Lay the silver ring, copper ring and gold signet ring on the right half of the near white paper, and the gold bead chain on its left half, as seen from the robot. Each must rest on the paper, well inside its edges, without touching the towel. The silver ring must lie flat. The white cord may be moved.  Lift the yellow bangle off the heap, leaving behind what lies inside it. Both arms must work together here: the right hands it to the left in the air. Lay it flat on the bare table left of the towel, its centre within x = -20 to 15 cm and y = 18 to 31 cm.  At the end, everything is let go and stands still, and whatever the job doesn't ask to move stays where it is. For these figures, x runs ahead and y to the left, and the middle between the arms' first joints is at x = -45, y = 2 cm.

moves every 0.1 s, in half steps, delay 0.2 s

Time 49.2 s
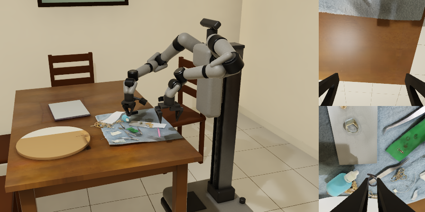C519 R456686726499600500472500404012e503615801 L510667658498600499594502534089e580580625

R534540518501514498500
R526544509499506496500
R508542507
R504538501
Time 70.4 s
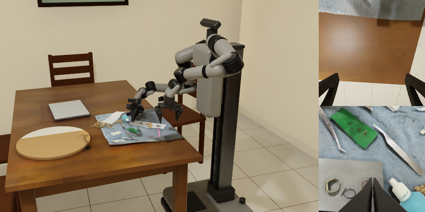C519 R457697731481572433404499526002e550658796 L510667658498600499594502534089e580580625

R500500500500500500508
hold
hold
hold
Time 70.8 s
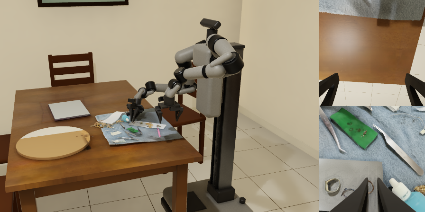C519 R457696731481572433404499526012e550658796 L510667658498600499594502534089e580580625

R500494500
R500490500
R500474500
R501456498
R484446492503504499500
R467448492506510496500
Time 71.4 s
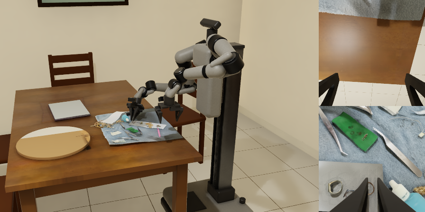C519 R457694730481572433404500527012e549658795 L510667658498600499594502534089e580580625

R430456477510522495500
R403470468515530495500
R379482463517538493500
R370480464517542493500
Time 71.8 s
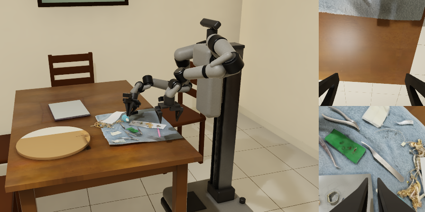C519 R449687728477577440408503538012e538656792 L510667658498600499594502534089e580580625

R384484463514538496500
R400492464511532498500
R428510470508524496500
R449522476506518496500
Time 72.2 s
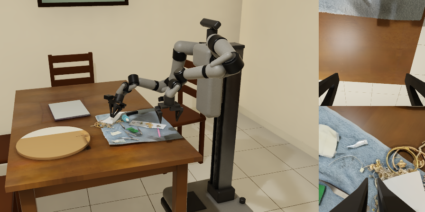C519 R427686723467584456420501560012e518651777 L510667658498600499594502534089e580580625

R471530485503510497500
R482528496
R492520499
R497516503
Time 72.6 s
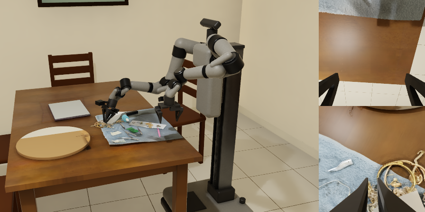C519 R417693717466587464429501570012e511647763 L510667658498600499594502534089e580580625

R497506503
R496500505
R496498505
R496498505
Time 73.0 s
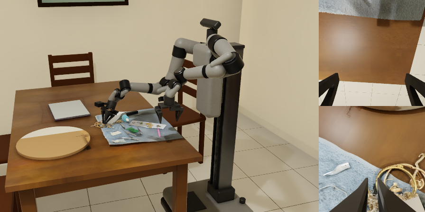C519 R415695717465586464429500570012e511647762 L510667658498600499594502534089e580580625

R496498505
R496498505
hold
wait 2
R497504501
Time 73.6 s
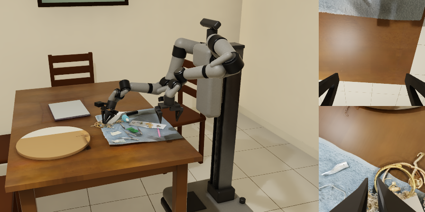C519 R415695718465587464429500571012e511647762 L510667658498600499594502534089e580580625

R497508503
R498508506
R497506503
R497508501
R500510500
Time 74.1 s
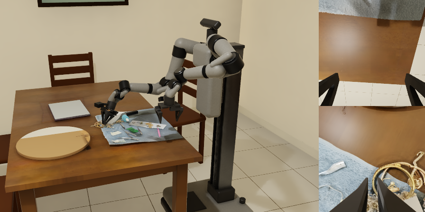C519 R415696718465587465429500571012e511647761 L510667658498600499594502534089e580580625

R501508498
R501508498
R500508500
R500510500
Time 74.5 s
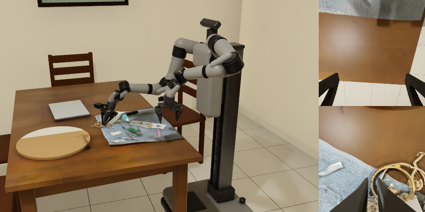C519 R414697718464587465429500571012e511647761 L510667658498600499594502534089e580580625

R502508501
R503508499
R503508499
R501504498500500500488
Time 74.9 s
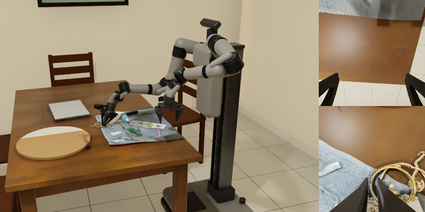C519 R414699719464587465429499571012e511647761 L510667658498600499594502534089e580580625

R503502499500500500488
hold
hold
hold
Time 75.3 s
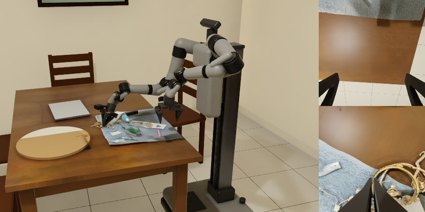C519 R414699718464587465429499571003e511647760 L510667658498600499594502534089e580580625

hold
R502504501
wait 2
R499498496
R500496494
R499492491
R496488488
R495482485 Le494480506
R496482488 Le493478508
R496478492 L477494494502500505460
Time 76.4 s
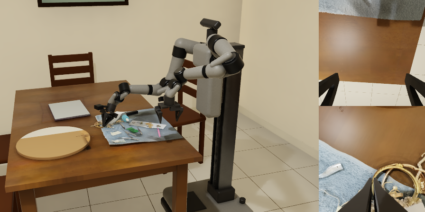C519 R414699718464586464429500571003e511647760 L510667658498600499594502534089e580580625

R495476496 L460496492508500507460
R497456497 L438506489521498507460
R498430495 L418512492531498507472
R508412496499492502499 L397512497539496510487
